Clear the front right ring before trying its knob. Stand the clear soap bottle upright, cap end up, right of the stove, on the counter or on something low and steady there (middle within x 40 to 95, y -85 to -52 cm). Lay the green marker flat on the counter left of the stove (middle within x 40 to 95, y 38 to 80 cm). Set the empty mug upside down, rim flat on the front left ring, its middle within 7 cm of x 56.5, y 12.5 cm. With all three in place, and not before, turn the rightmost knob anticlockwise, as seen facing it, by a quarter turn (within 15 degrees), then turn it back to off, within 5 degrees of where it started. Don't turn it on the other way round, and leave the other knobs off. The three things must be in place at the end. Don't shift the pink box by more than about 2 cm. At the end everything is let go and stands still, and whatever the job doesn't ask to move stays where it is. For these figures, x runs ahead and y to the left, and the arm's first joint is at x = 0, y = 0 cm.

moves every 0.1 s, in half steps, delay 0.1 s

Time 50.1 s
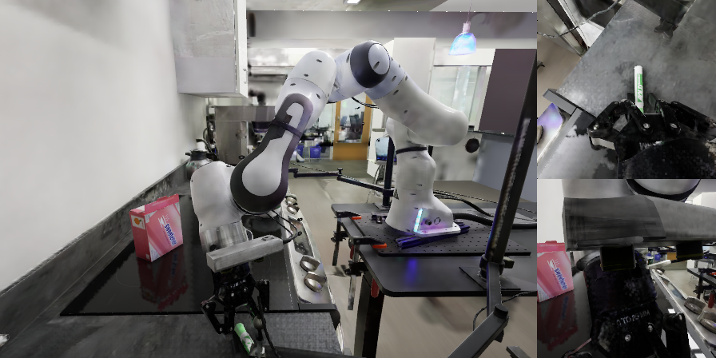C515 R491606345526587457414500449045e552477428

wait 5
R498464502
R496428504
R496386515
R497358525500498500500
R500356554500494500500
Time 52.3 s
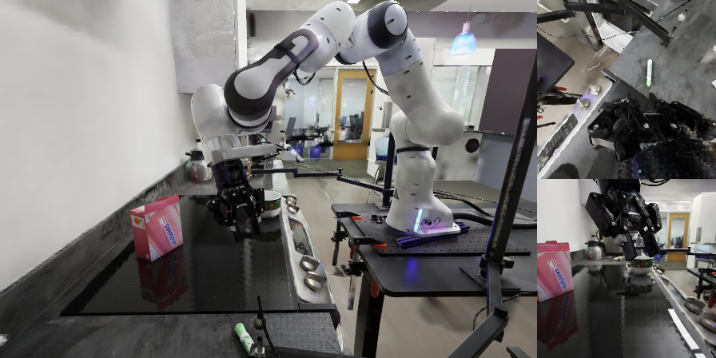C515 R490567379531588463420503440045e567450443

R497480563494486505500
R493482567494486505500
R494484571494484505500
R491484582496482504500
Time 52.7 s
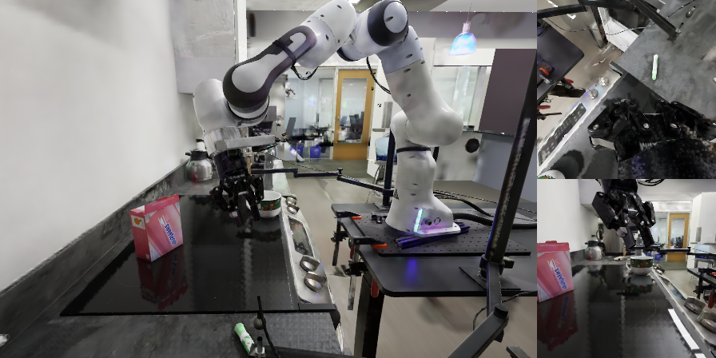C515 R490563390532588464423502437045e569448447

R491488563496486504500
R489490566494486505500
R488492570494484505500
R487494582494482505500
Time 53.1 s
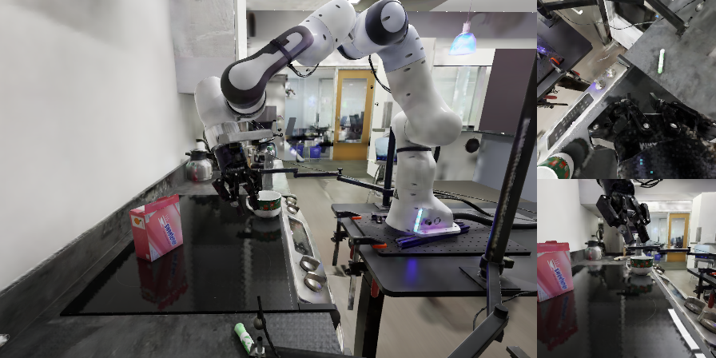C515 R489561402533588466425503434045e571447450

R487496564494484505500
R483496566494484505500
R482498568494484505500
R477500579496482504500
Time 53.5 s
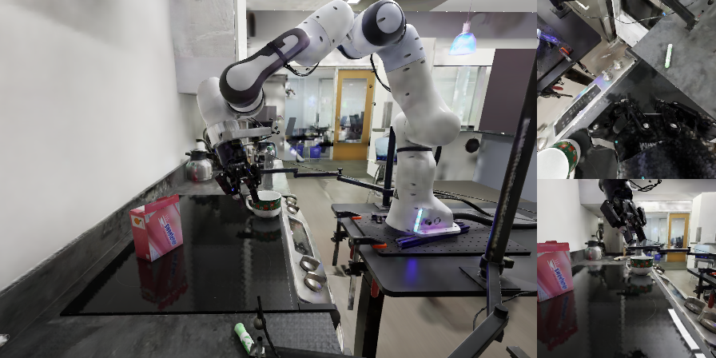C515 R488561414534588468428503430045e571446453

R476500559494484505500
R473500561494484505500
R469502566494484505500
R466506578494482505500
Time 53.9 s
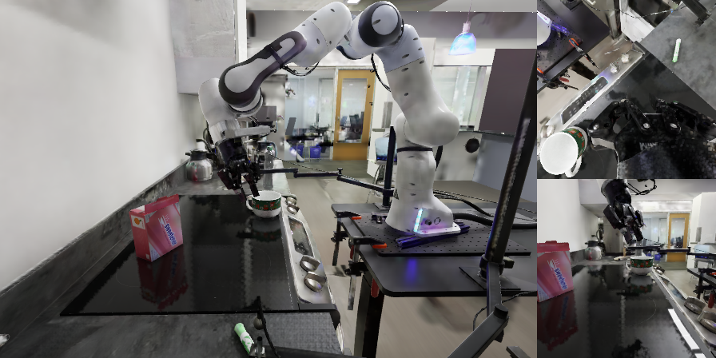C515 R488561425535589470431503427045e571446455

R466506560494484503500
R465510564492484503500
R461514567492482503500
R459516579494482505500
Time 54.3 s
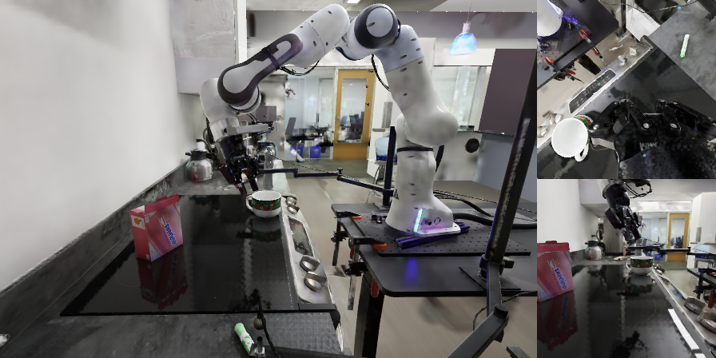C515 R487560437536589472434503425045e571447458

R461516561494484503500
R461516563492484503500
R459516567492482503500
R457516579494482505500
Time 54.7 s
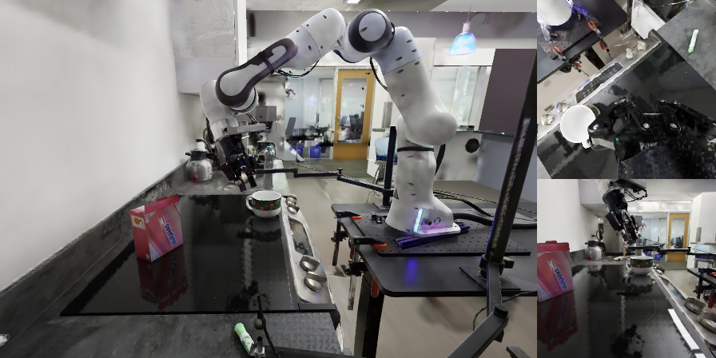C515 R485561448537589474438503422045e569448461

R461516563494484505500
R461516565492484503500
R459518569492482503500
R457518581492480503500
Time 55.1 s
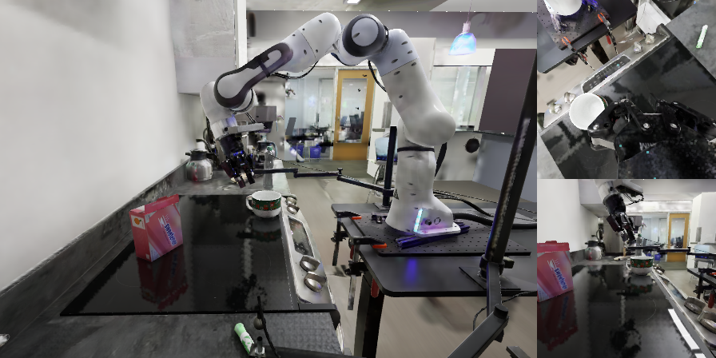C515 R483561459538590476441503419045e567450463

R459518565492484505500
R459520567492484505500
R458520573494482505500
R457520583494480503500
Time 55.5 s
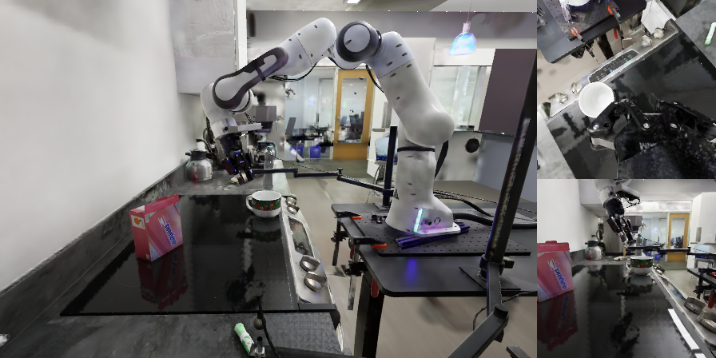C515 R481561470538590478444503417045e565453467

R459518565494484503500
R457520569492484503500
R458522573492482505500
R457522585494480505500
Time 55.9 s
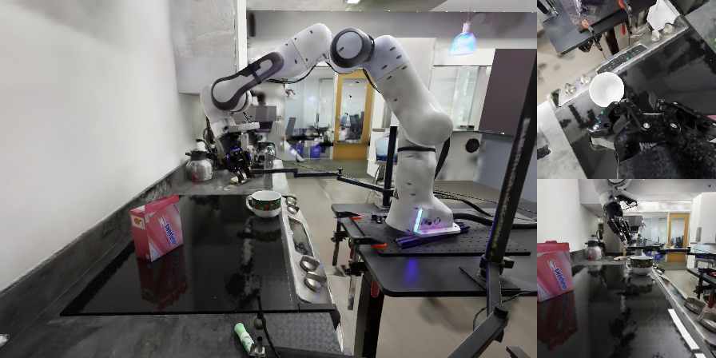C515 R479562482539590480448503415045e562457470

R459522567494484505500
R460524571492484503500
R458526575492482503500
R455528587492480505500
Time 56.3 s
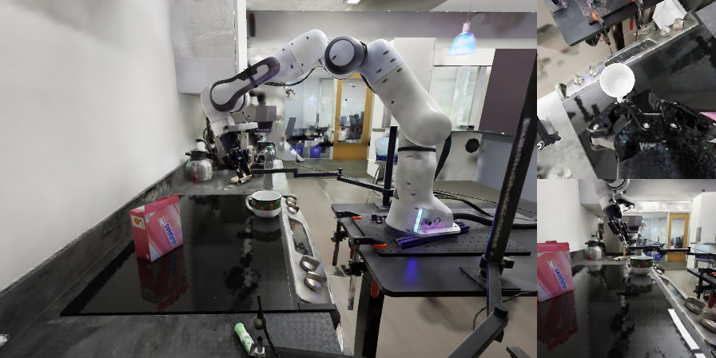C515 R478562493539590482452503412045e559461473

R460528571492484505500
R463546561492484505500
R465558548494486505500
R468566542494486503500
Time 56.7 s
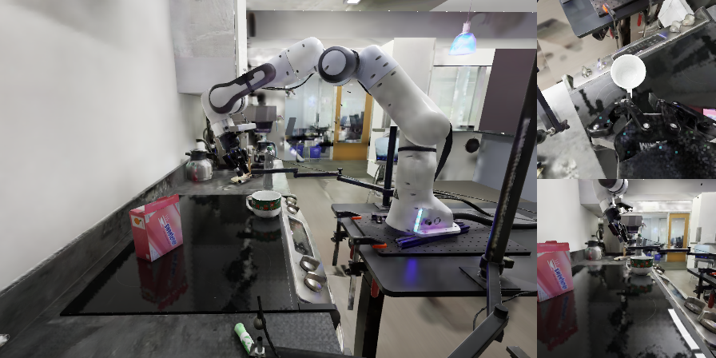C515 R476564503540590483455503411045e557466477

R470566536494486505500
R469556530494486505500
R470550519495488507500
R469546513495490507500
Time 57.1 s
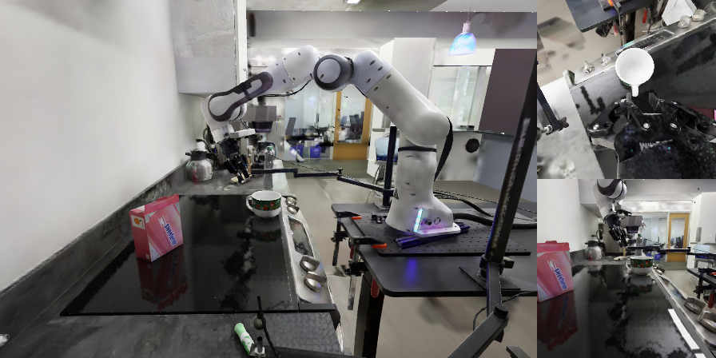C515 R476570508541590484457503410045e554471479

R471546509495490507500
R471546507495490507500
R471546507495492509500
R471546507495492509500
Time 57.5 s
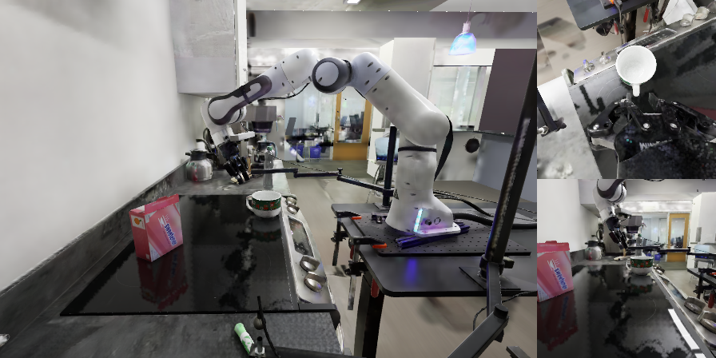C515 R476573508542589484458504409045e553473479

R473546507495492509500
R474540505495492509500
R474536505495492509500
R474532505495492509500
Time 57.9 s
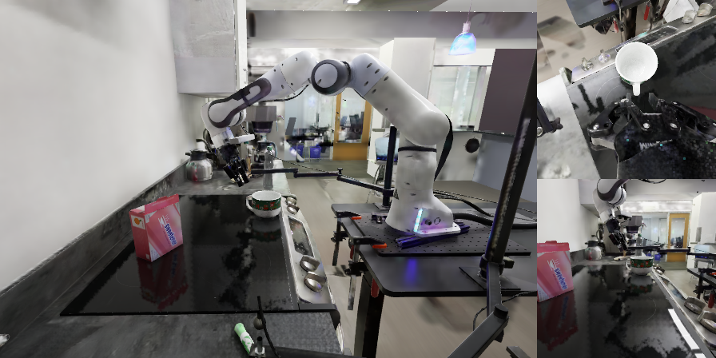C515 R475575508542589484458504409045e553474480

R476528505495492507500
R476528505495492507500
R476528505495492507500
R478524504495492507500
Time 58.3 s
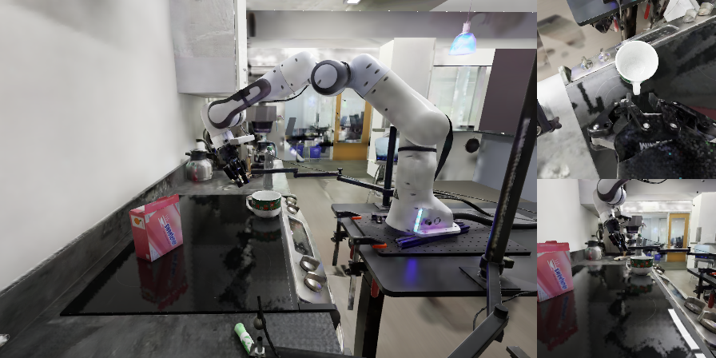C515 R475576509541590484459503409045e552474480

R482518502494494505500
R488508499496498504500
R492500497
R496496496
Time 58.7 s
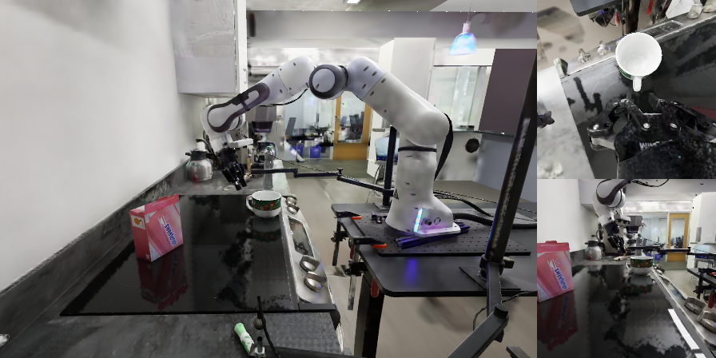C515 R473580509540590484461501408045e551477481

R500494496
R502496496
R504498496
R506498497
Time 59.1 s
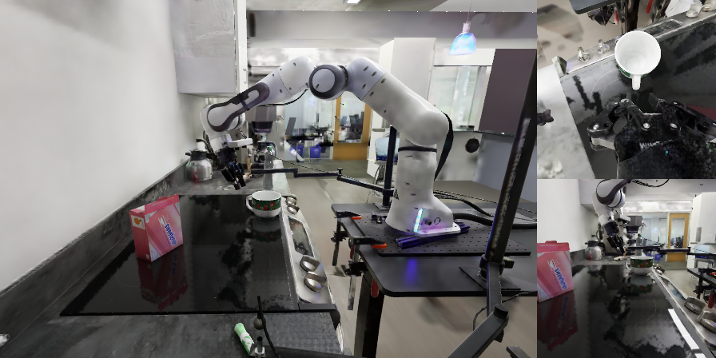C515 R472579509539591484461500408045e551477481

R506498497
R506498497
R506498497
R506498497
R506498497
R506498497
R506498497
R504498498
R504496498
R502496500
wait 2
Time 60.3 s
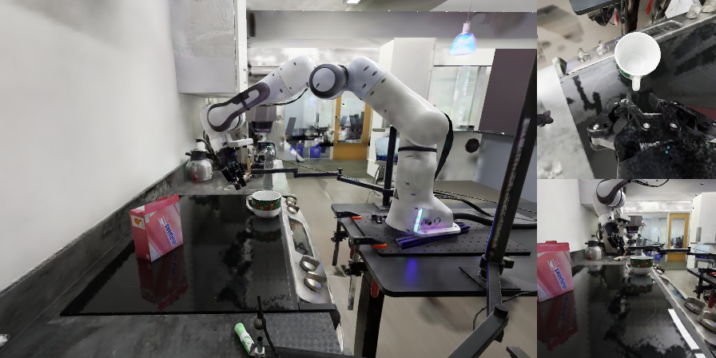C515 R472579509539591484461500408045e552477481

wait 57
R511526495
R523550491
R535572488
R543578485
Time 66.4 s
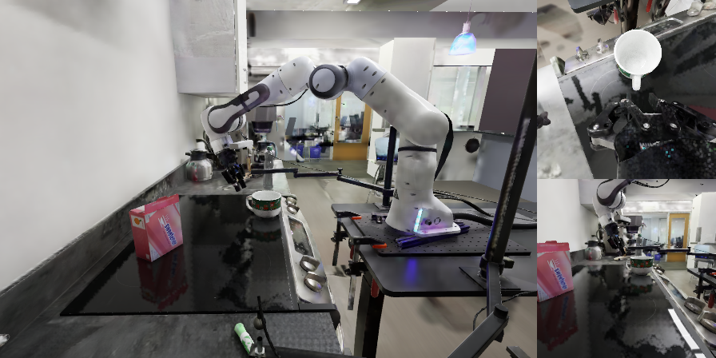C515 R473582509539591483461500408045e551477481

R543568485498502498500
R539552486
R533538486
R529528487
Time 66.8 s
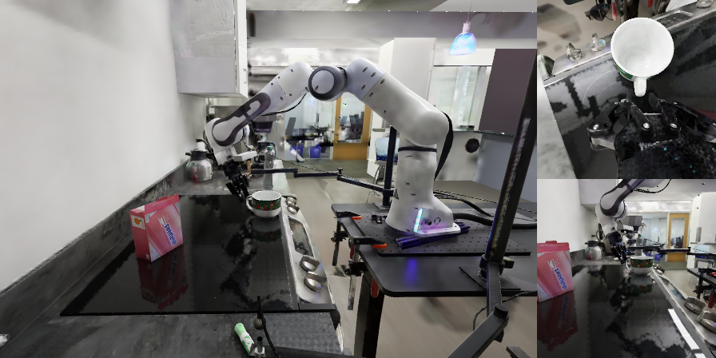C515 R477593508539590483460500408045e551478481

R525522489
R523518489
R521516490
R521514490
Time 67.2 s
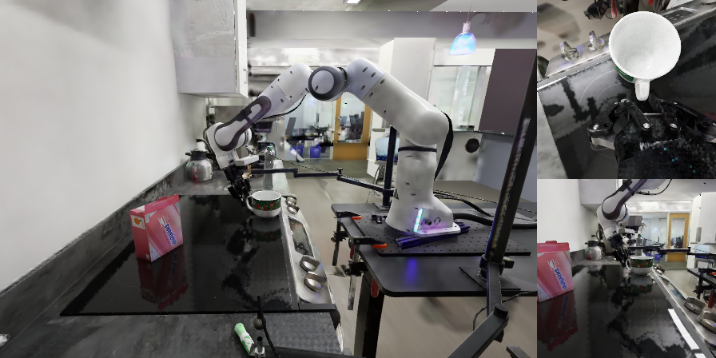C515 R479597507539590483460500408045e551478481

R521516490
R521516490
R519510492
R515506492
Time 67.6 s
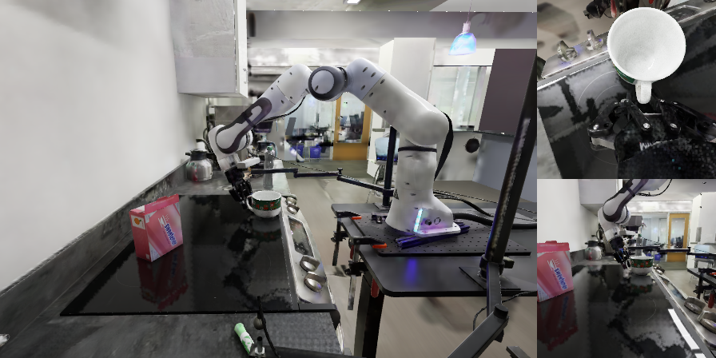C515 R480600506539590482460500408045e551478481

R513502492
R513500492
R513500492
R513500492
R511498493
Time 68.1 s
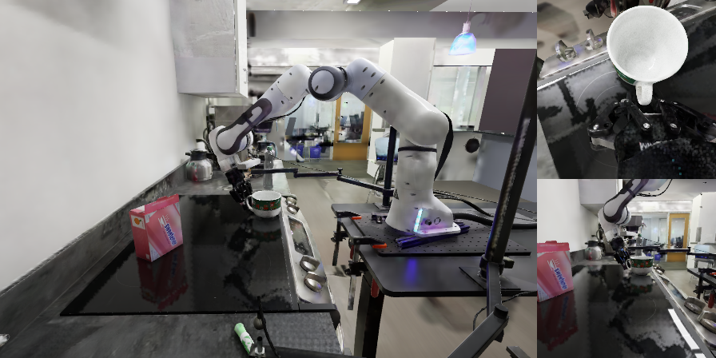C515 R480601506539590482460500408045e551478481

R509494495
R506490495
R504490498
R502492498
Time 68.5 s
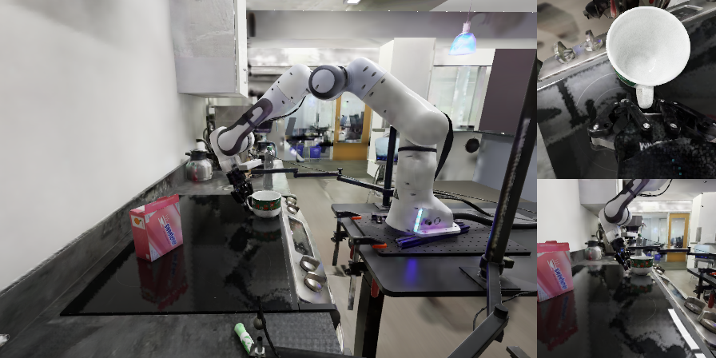C515 R481601506539590482460500408045e551477481

R500496498
hold
hold
R498504500
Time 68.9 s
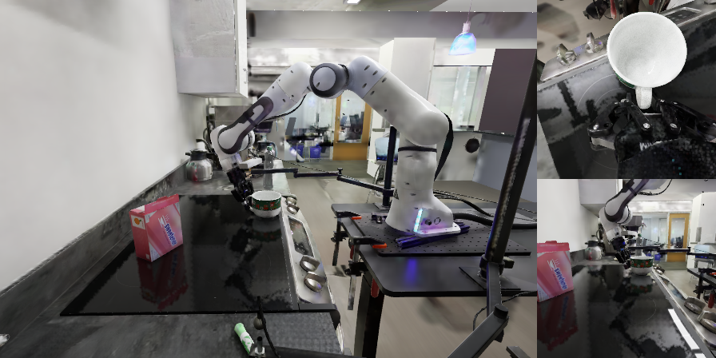C515 R482600505539590482460500408045e552476481

hold
hold
hold
hold
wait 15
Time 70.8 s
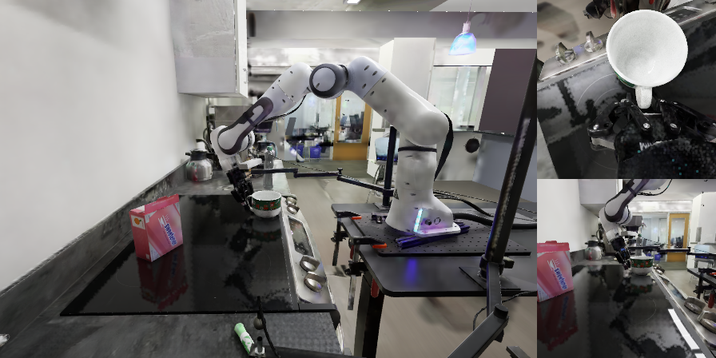C515 R481600505539590482460499408045e552476481

hold
hold
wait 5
R502498498500500500460
R502498500500500500460
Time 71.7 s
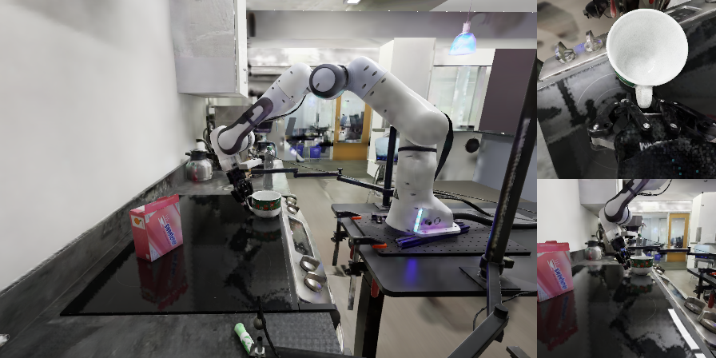C515 R481600506539590482460499408044e552477481

R502498500500500500460
R502498500502500500469
R502498500502500500479
R502498500502500500483
